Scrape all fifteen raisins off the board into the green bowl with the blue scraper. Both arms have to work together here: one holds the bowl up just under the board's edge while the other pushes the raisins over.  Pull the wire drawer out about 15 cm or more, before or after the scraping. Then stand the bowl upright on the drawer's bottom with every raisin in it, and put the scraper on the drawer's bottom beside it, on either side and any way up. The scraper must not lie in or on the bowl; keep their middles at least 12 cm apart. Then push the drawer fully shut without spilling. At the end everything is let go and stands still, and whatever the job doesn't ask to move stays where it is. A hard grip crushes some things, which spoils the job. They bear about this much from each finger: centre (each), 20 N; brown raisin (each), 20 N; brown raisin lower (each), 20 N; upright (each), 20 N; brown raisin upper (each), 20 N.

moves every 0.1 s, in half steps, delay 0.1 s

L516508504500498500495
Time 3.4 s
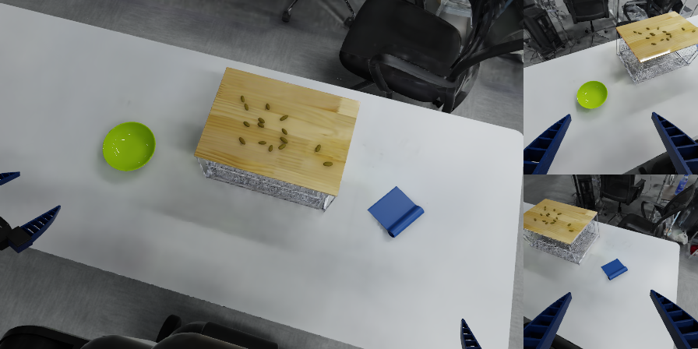C573 R594667239490559580599499514102e563631130 L395671294548559565580501440102e372664194

L529518506498498499495
L556540515494496495483e499486484
L576556526494494495485e497488488
L586574529491496496477
L585578542490496495484
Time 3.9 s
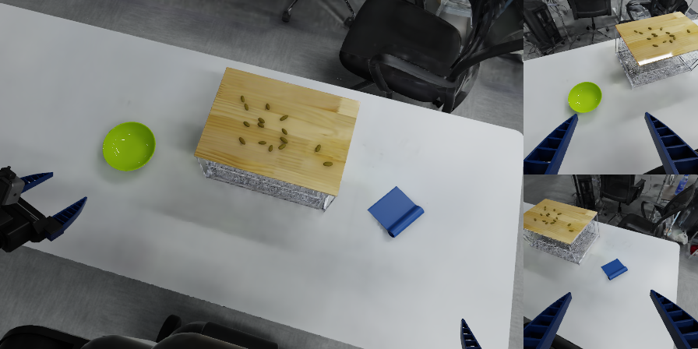C573 R594667239490559580599499514102e563631130 L407681299546560565583497444081e373664194

L597582547492496494477
L606584548493496496484
L626578538494496493477
L638572528494496493484
L645562510491496492477
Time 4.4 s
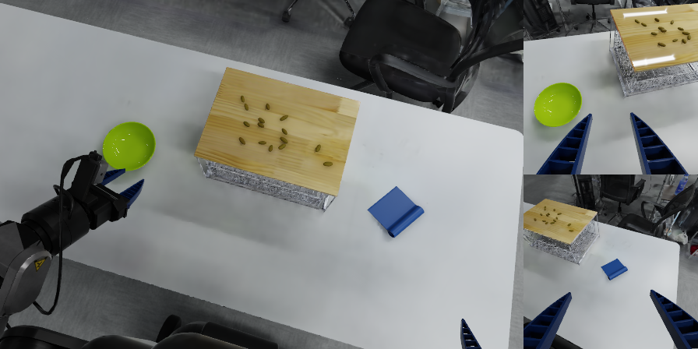C573 R594667239490559580599499514102e563631130 L432702310543564564587490452045e379677208

L644550500493496492483
L635542492493496492477
L626538488491496492485
L616544504492496494488
L609552518492496494494e565522543
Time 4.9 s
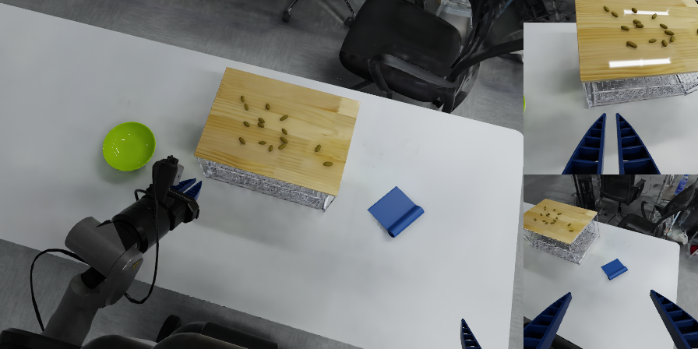C573 R594667239490559580599499514102e563631130 L465716311542566562589483458010e402693217

L601556533494496495492e548512557
L592558544498498499495
L568542534
L544526522498500499500e510498543
L520512511e490496530
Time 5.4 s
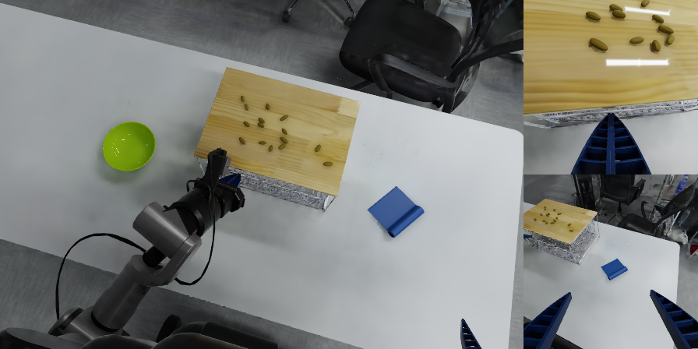C573 R594667239490559580599499514102e563631130 L486729319542567561590478462000e416696227

L504502505
L502500499
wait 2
L502510508
L505520517
L509528524
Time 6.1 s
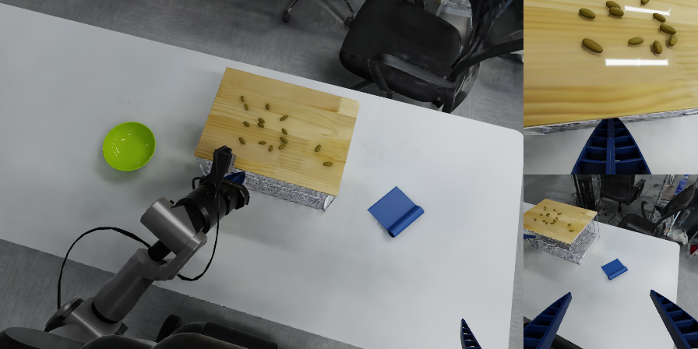C573 R594667239490559580599499514102e563631130 L488731321542567561590478462000e415696232

L513532530e489490541
L512528526e483488542
L506522521
L502512501
L497504482
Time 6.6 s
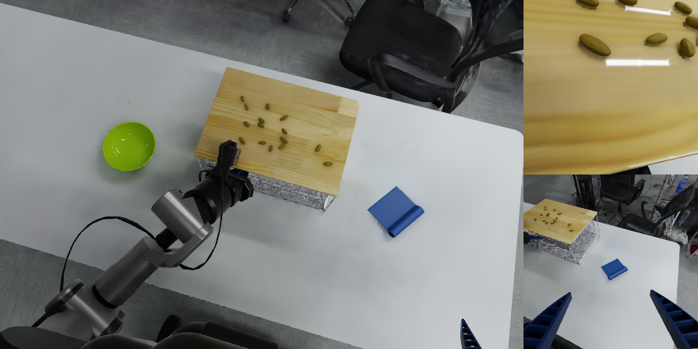C573 R594667239490559580599499514102e563631130 L490738327542567561590478462000e413694238

L491500455498508501500e463496486
L485504436497516503500e445492485
L480510425493520506500
L481512420492522507500
L480514416493524506500
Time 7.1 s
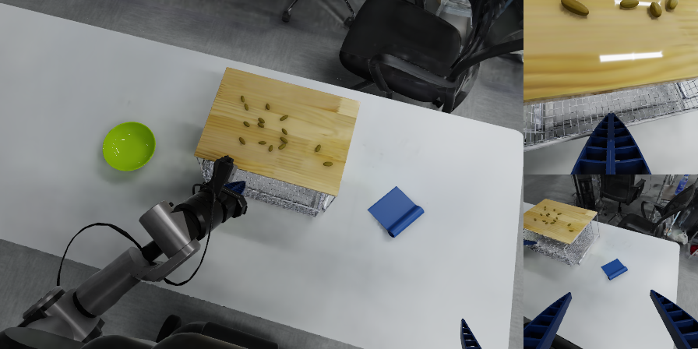C573 R594667239490559580599499514102e563631130 L487737314548569555585479452000e404692234

L480514416493524506500
L479514414492524507500
L478512417492524509500e460484470
L478512417492524509500e464484469
L478510417492522507500
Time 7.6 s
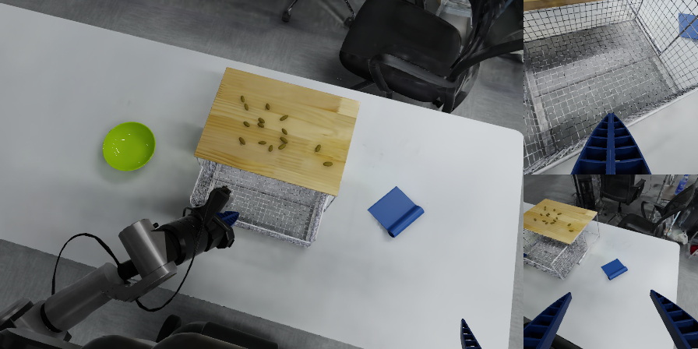C573 R594667239490559580599499514102e563631130 L483738294555573540573481435000e391688229

L481510435493518506500
L485510450495512504500
L492506471497506503500
L496504487
L496504495
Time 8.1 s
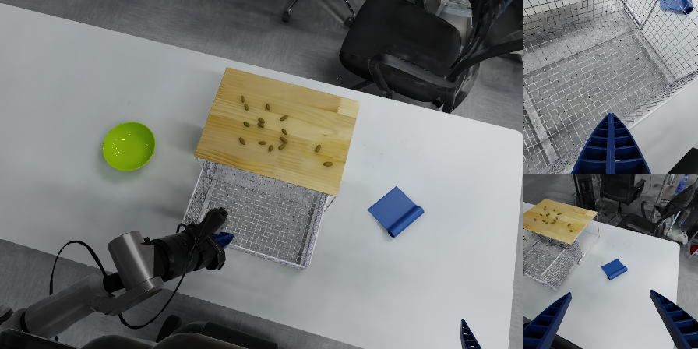C573 R594667239490559580599499514102e563631130 L480739282557576531566480428000e385684226

L497504497
L499504496
L499504496
L497504497
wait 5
R501514510499504502500 L498486507
R503528518499510504500 L496472514
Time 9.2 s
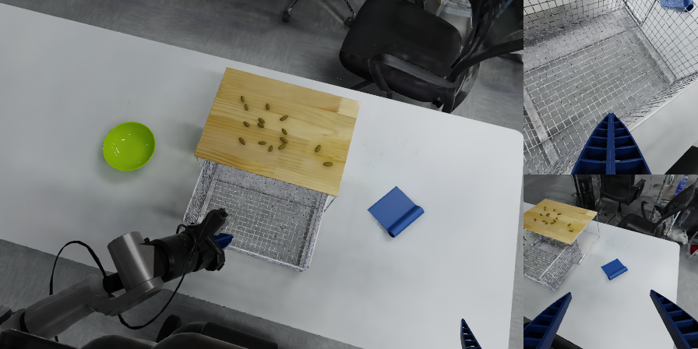C573 R594668239490559580599499513102e564631130 L480740282556577530566480428000e384683227

R501560539497518511491 L486440531506502500500
R504586555494526516491 L478416544509506502500
R498602563493528519487 L453412553516512506500
R496608564493530519491 L434416559524518510500
R492610565491528519488 L417430560525520514514
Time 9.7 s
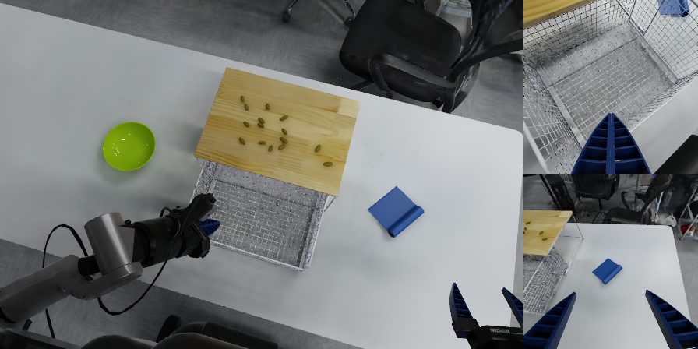C573 R598685252503560580599510488088e572629136 L471725289554578531562488422000e377675235

R493614567492530521491 L409440560525522514509e438412503
R499618582494536523488e542644573 L405462559523520514516e448416486
R501620596497540524491e521680586 L402480562522516512511
R496612601499538523488e499678596 L400502563520516513517
R492598594500532521491 L401518567519516513511
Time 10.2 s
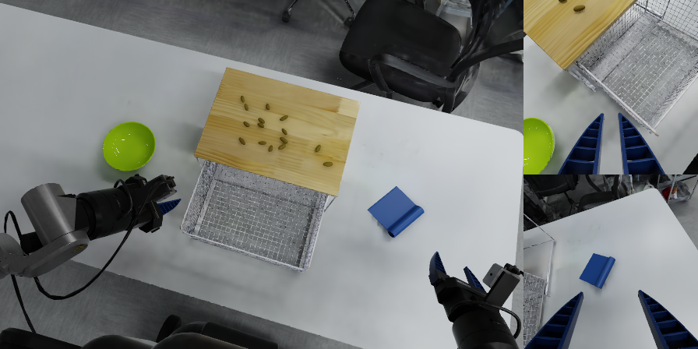C573 R600714267517568571587524457069e582649153 L447715304551578536544512411021e363654236

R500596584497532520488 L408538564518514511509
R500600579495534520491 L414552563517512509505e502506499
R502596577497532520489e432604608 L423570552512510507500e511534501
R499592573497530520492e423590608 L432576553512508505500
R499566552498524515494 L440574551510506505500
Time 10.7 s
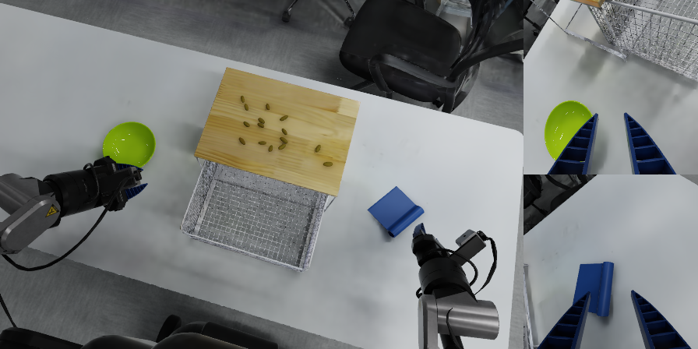C573 R602741287525574562565534432051e573678177 L423729319549578540528530409033e362650236

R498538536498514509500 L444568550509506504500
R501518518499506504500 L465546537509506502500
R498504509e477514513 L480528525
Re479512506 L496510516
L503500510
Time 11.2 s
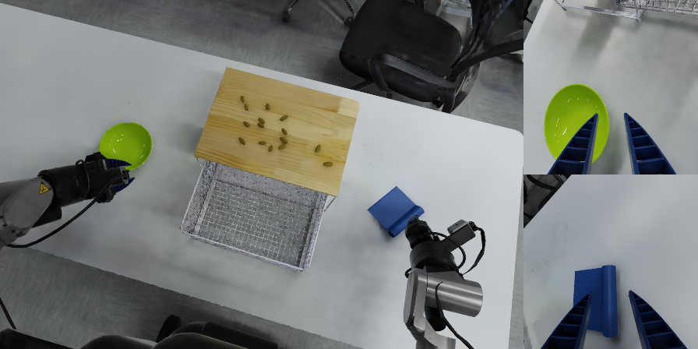C573 R602748293526576559557537427047e565685188 L411743327548577542523536409033e367661238

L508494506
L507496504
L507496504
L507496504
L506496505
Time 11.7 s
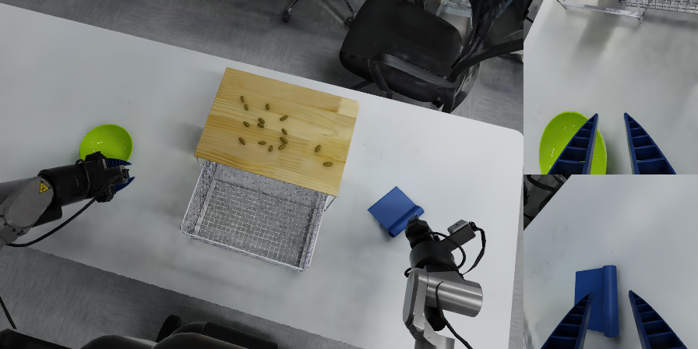C573 R602748293526576559556538426047e564685188 L411743327548577543523536409033e367661239

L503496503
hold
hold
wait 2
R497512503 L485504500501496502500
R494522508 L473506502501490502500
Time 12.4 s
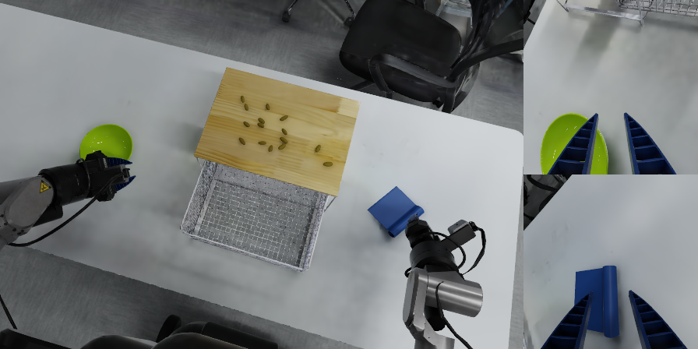C573 R602748293527576559556538426047e564686189 L412743328548576543524536410033e367662239

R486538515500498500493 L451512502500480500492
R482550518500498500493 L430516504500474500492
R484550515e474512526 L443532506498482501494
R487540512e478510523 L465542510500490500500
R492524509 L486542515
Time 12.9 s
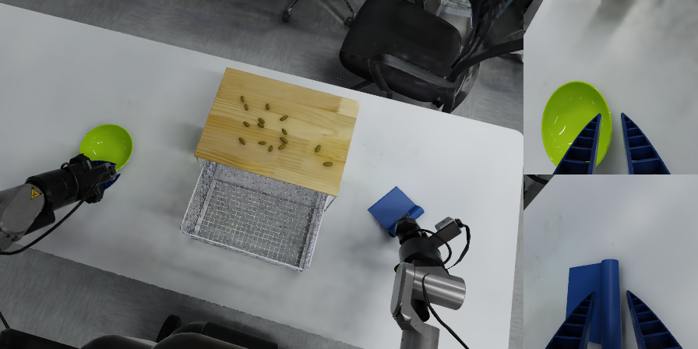C573 R599758296526576559557537427041e560687193 L399748330540576550537537415025e368663236

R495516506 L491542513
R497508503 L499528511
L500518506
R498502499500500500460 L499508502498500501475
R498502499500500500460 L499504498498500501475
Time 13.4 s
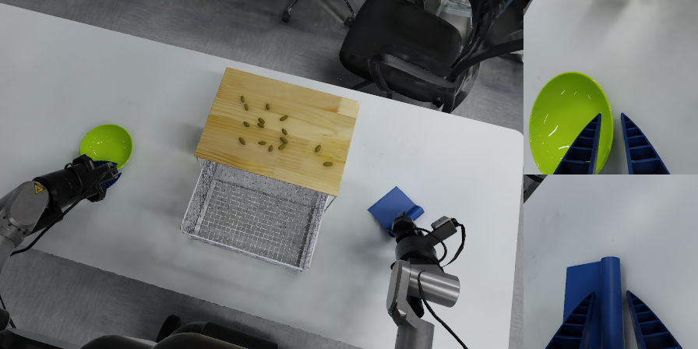C573 R599761297526576559557537427034e559688195 L398755333540576551539537416018e373669239

R498502501500500500473 L499502498500502500489
R499500498500500500473
R499500498500500500473
hold
hold
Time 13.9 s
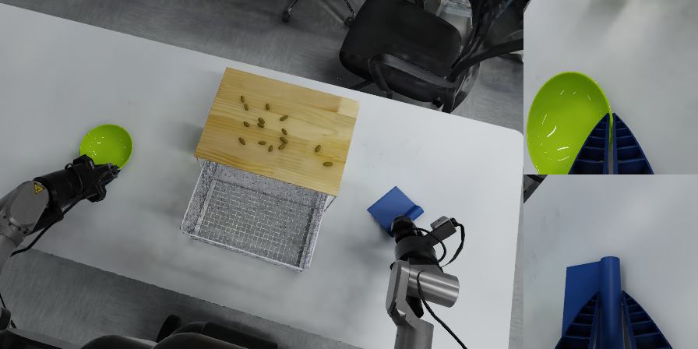C573 R598761297526576560557538427027e559688195 L398755332540576551538537415004e372669239

hold
R500488500 L499488498
R500476500 L500476500
R504450501 L498452501
R506430500 L498432501
R505440503 L497442503
R503458503 L498462501
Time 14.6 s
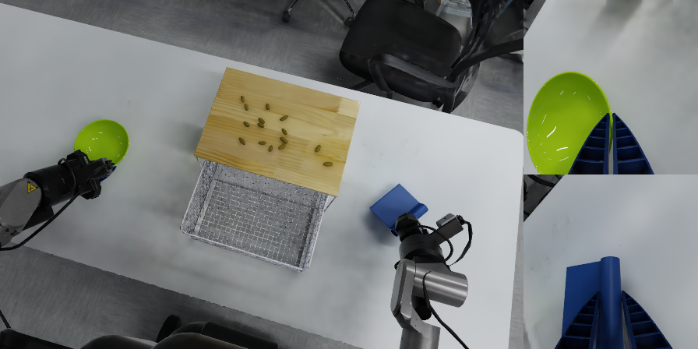C573 R598751297526576559557537427027e560688193 L398745332540576551539536415004e368663238

R502482499 L498482501
R504492501 L497492503
R502498501
R502498501
R502498501
R502498501
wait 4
R501484502501494496490 L502488493500506500497
R503470503502490491490 L502478487498514501497
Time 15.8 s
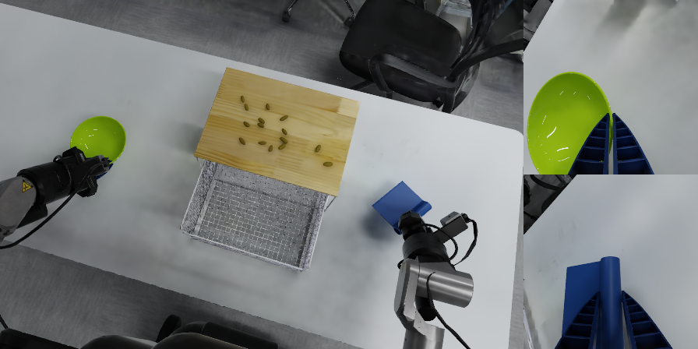C573 R598747298526576560558537427027e561687192 L398741332541576551537537415004e366659237

R504442505504478478490 L505454474498530501497
R500422506506468469490 L506432463498542499497
R498408509506464465490 L503420460498546499497
R496404509506462465490 L502420458498548501497
R493400510506462465490 L515422452498548501497
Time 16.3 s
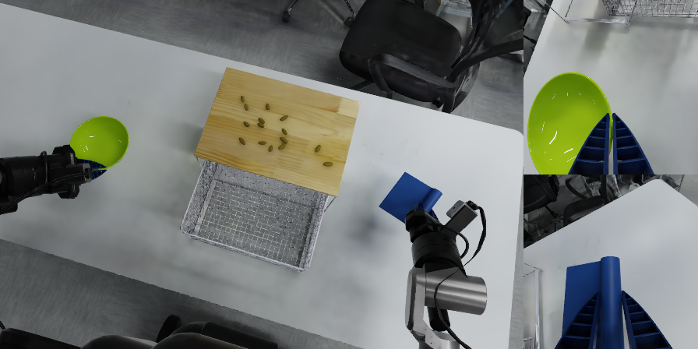C573 R599728300527566570581524446027e568683186 L400726323556577532505535406004e363652238

R494400508506462463490e538468474 L530422447498550499497
R488402510506462463490e539464478 L561438438499544498497
R489398512508464464490 L585454435500534500497
R477404519508462464490 L600476429498526501497
R466412525506462463490 L604486434500522500497
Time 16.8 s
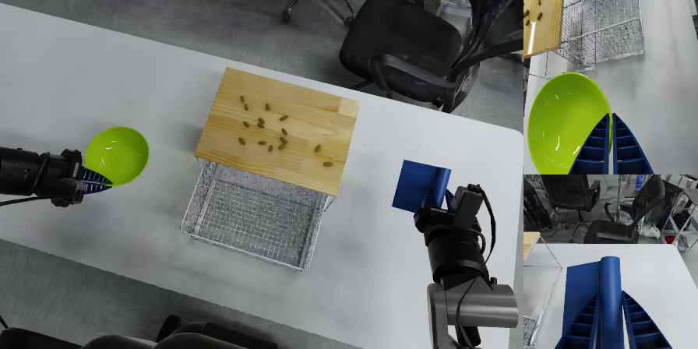C573 R596702304520553582598496479027e580673181 L415710307564577508470534411004e360644239

R440430543506462463490 L607492433500520500497
R419440559508462464490 L608492435500518500497
R395462577507462467490e497510570 L612496440500518500497e509516518
R384476588506462465490e484522588 L613496446500518500497e516528533
R373488592507464469490 L622498454501514498497
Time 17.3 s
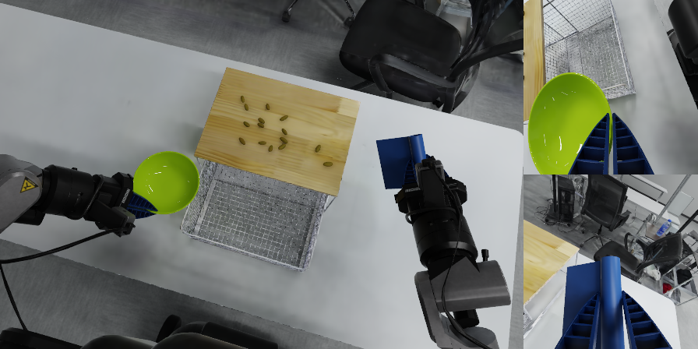C573 R578687318507544590592463511027e585667191 L442709291563577497456533416004e361644241

R372492590507466469490 L624502460501512498497
R368496589506464469490 L618518463499514498497
R367494587506464469490 L613532467501512498497
R369496586507464469490 L569566478499508498497
R367498585507464469490e443494596 L526596488
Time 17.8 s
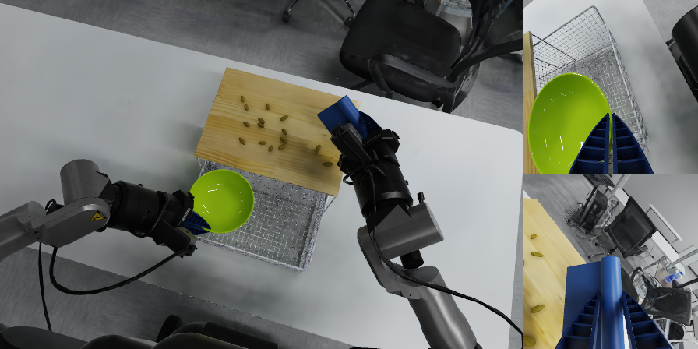C573 R545685341490539592569437535027e577669216 L470715283563577492449534421004e371657252

R367500581505466467490e436488594 L508578527498492501497e530556489
R365500579506466469490 L513544550498486501497e534544502
R366500577506466469490 L518508570500484500497
R368504576506466469490 L519490572500484500497
R377510570506468471490 L517486558501488498497
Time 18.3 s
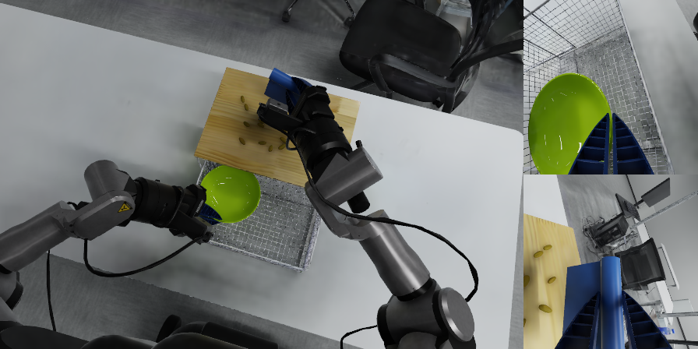C573 R512686361472540588535419548027e562663239 L474727293563577497456533417004e378667253

R389518562505472474490e403452566 L513490544499490498497
R435534534502486485490e430482533 L509494522
R476546509 L504496507
R499542498
R499528496
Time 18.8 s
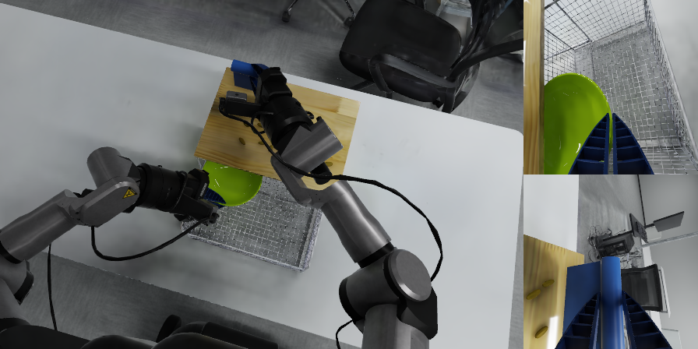C573 R494693371465541584516414549027e546656251 L476725301564577501461534414004e382668257

R497512497
R497510497
R495506497
R495504497
R497504497
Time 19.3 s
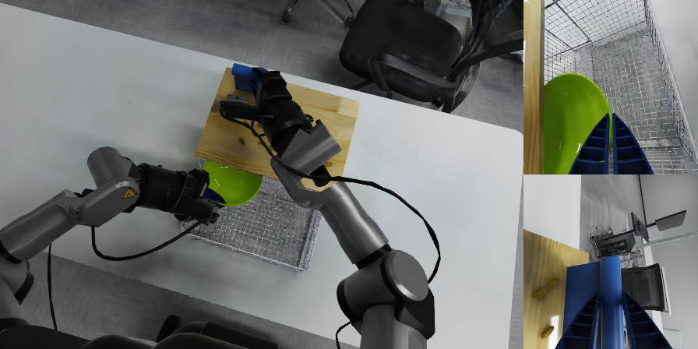C573 R494695371465542584516414549027e546657250 L476725301564577501461534414004e382668257

R498504499
R498504499
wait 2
R499500498
R499496498498498499490
R497498488494500500490
R496498478492500500490
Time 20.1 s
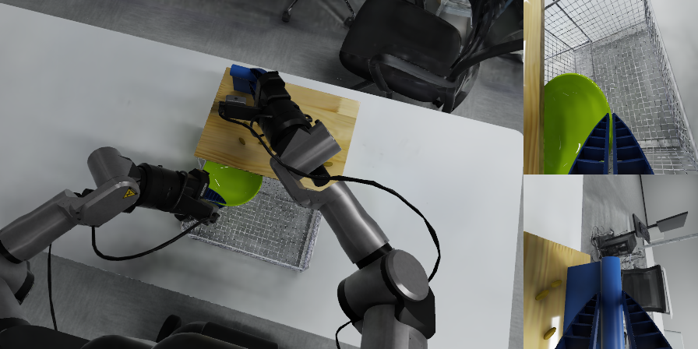C573 R493695370465543583515415550027e546657250 L476725301564577501461534414004e382668257

R492498465491500505490
R492500459489500505490
R489500455488500503490
R489500455488500503490
R489500455488500503490
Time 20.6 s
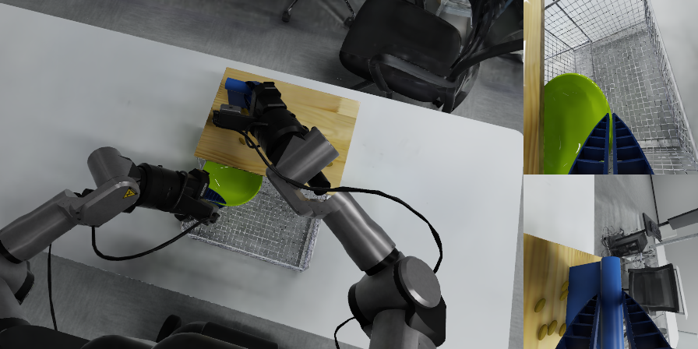C573 R490695361463550578517421559026e551658248 L476725301564577501461534414004e382668257

R491502455489500505490
R488502453489500505490
R490502453488500503490
R488502453487500504490
R489504455487500504490
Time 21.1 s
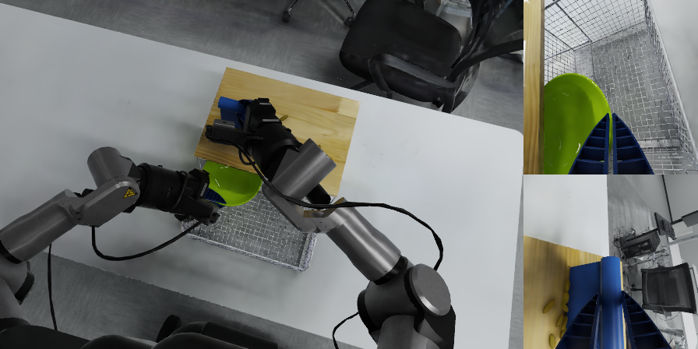C573 R487695348461557573520428567026e555660246 L476725301564577501461534414004e382668257

R489504455488500503490
R490504453488500503490
R490506453488500503490
R488506453487500504490
R488506453487500504490
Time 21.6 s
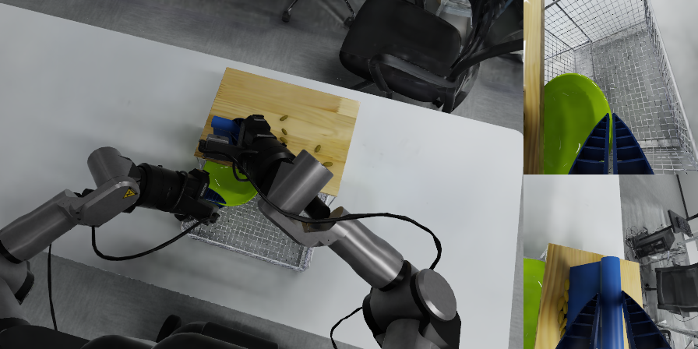C573 R483696337460563566522436574026e557661244 L476725301564577501461534414004e382668257

R490506453488500503490
R496480464492500502490
R498454473
R529452529508502500490e511488503
R558472570516500497490
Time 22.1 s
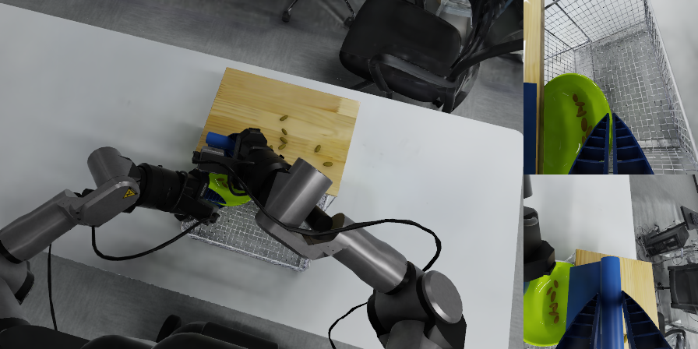C573 R482692328458567561522442578026e559660243 L476725301564577501461534414003e382668257

R582490586517504495490
R582494586517504495490
R580494587516502497490
R582492588518502497490
R579494585517504495490
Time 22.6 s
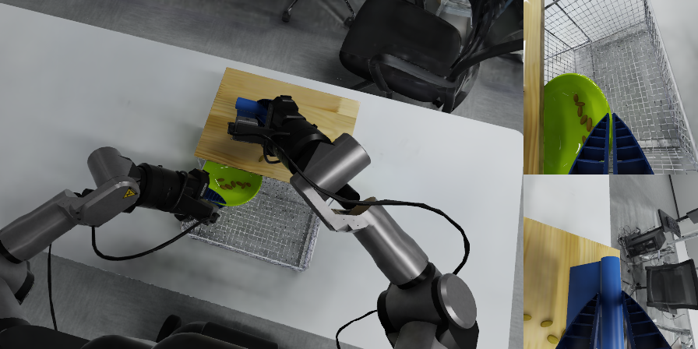C573 R499690349460558571519430569026e562657244 L476725301564577501461534414003e382668257

R572498581515504495490e485492513
R545504560512502497490e479500513
R521512537506502500490
R506506519
R504496507
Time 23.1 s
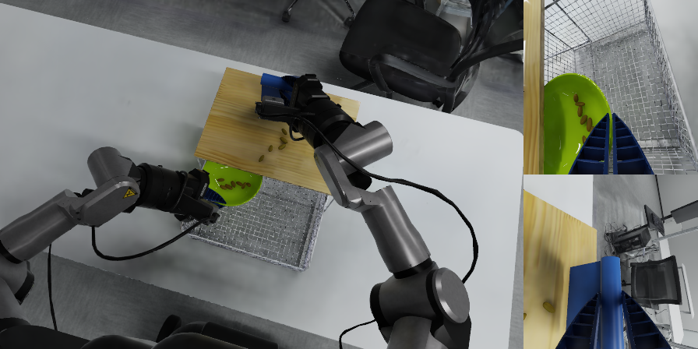C573 R511693363463553577517423561026e559656246 L476725301564577501461534414003e382668257

R499492504
R499492504
R499492502
R499492502
R501494502
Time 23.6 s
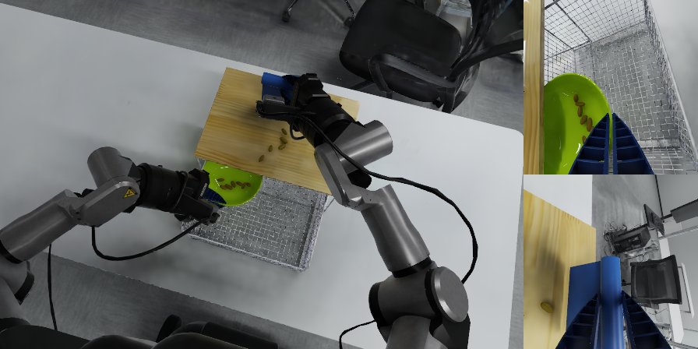C573 R511692364463552577518423561026e559656246 L476725301564577501461534414003e382668257

R502496501
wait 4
R500506500496500501490 L510500497502504499497
R499512498494500502490 L519500494502506499497
R499518496492500502490 L535502490502510501497
R496520495490500503490 L545504489502514501497
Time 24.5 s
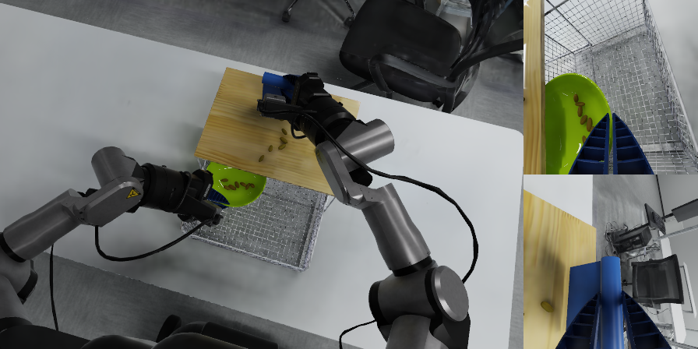C573 R512693364463553576518424563026e559656246 L479725300564577500458535416003e384669258

R494512485492500502490 L552502487502518499497
R488504474494500502490 L550502487502518499497
R488506460492500502490 L538500489502512499497
R488508451490500503490 L527500492502508499497
R487508450490500503490 L512502497
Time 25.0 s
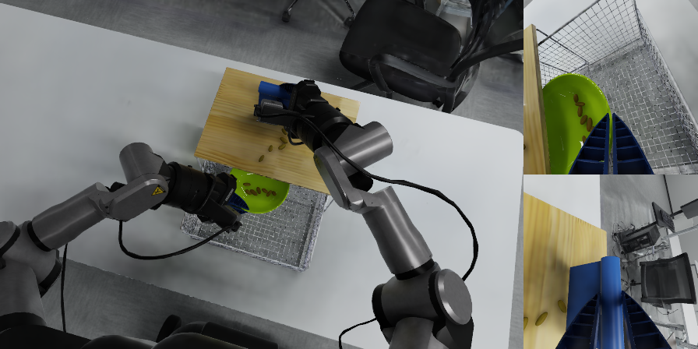C573 R509695358461558572521429568026e561656245 L490725297564576493448536423003e392671263

R485506450490498503490
R485506450492498500490
R486506452492500502490
R485506450490500503490
R487508450490500501490
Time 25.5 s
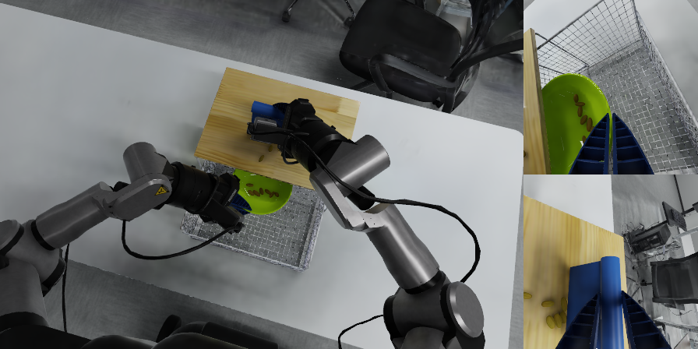C573 R506695345460562567522435573026e565659240 L491725297564576492447537423003e393672264

R488504451492500502490
R487506450490500503490e505518482
R487508450490500503490e503518482
R482506451491500505490
R485506450490498503490
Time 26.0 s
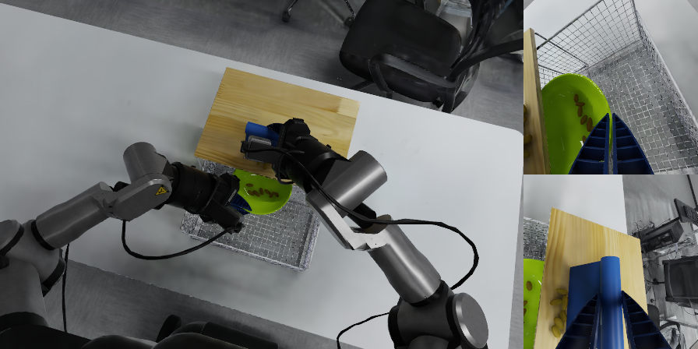C573 R502696333458567562524442578026e568662236 L491725297564576492447537423003e393672264

R487506450490500503490
R489488455492500502490
R489472462
R534468494498508501490
R573472520500516500490
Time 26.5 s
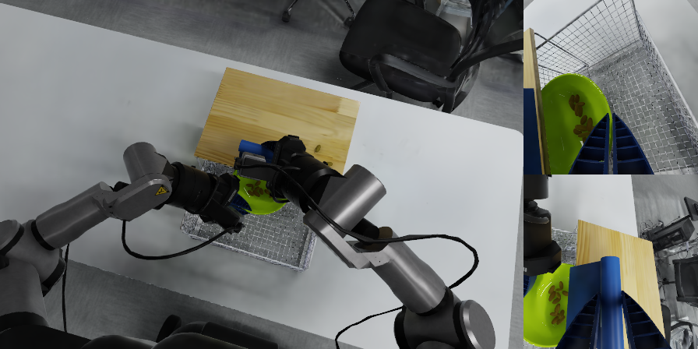C573 R500693322457569558525448581026e571662234 L491725297564576492447536423003e393672264

R610486541499524498490
R617500545498526501490
R624506547498528501490
R624508545498528501490
R615508545500524500490
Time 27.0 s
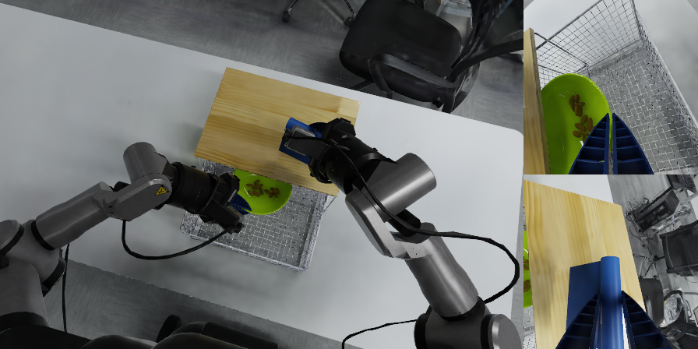C573 R528690333471569566542447574026e577658231 L491725297564576492447536423003e393672264

R609512543498522501490
R572518533498514501490
R537520527500506500490
R510516514
R501508502
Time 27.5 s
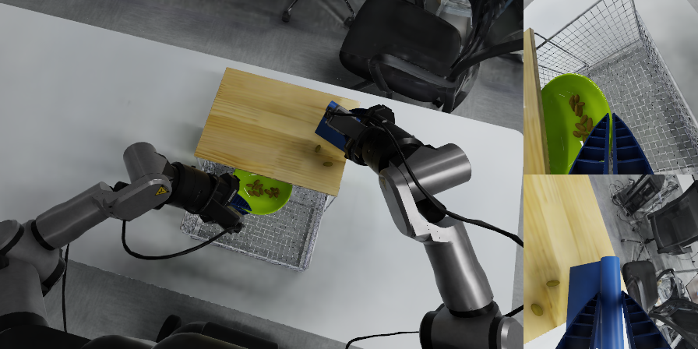C573 R547693342480569569551447568026e578656231 L491725297564576492447536423003e393672264

R496502499
hold
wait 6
R499508498 L510500497
R499514498 L519500494500502500497
R499520496 L538500487500506500497
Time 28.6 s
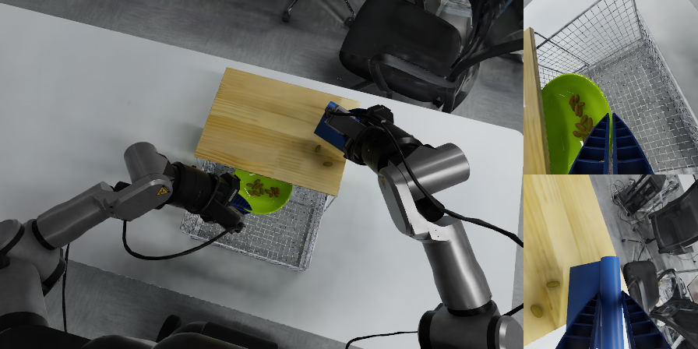C573 R546694342479569569551448568026e577656231 L492725297564577492447537424003e394672264

R501520496 L550500485500506500497
R494514485 L559500483499506498497
R484506475 L558500483498508501497
R477504465 L544500485498506501497
R475504457 L531498491
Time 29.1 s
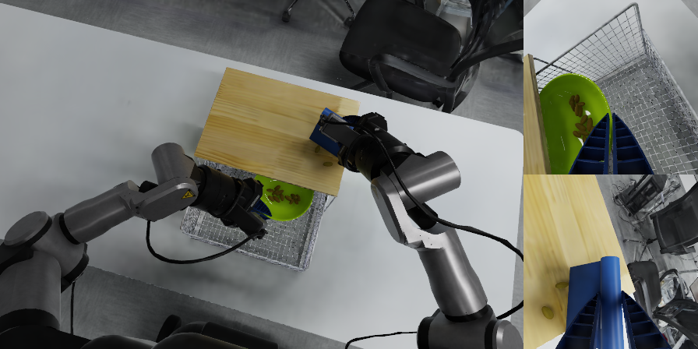C573 R543697339479569569551448568026e578659229 L504725293563577488442536427003e403674268

R472504454 L513500494
R471504452 L507500496
R469504453 L504500499
R470504455
R470504455
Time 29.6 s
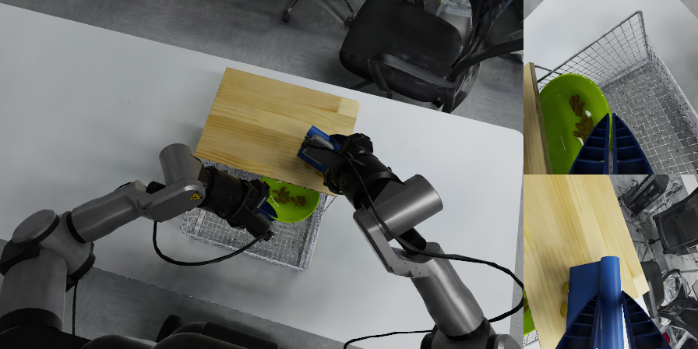C573 R535697327479569569551448568026e579662223 L507726292563577488442536427003e406674269

R470504455
R470504455
R470502455
R469502453
R468500453
